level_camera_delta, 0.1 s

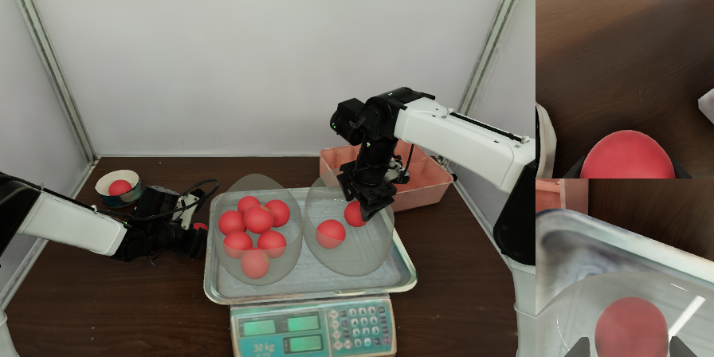R 193 503 517, -1 99 11, 42 10 -90, 58. L -168 627 547, 37 68 64, 87 0 -50, 57. Camera 657, 0 64 77, 100 0 0

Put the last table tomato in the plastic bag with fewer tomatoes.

R494475492501500501507 L490468486501504499498
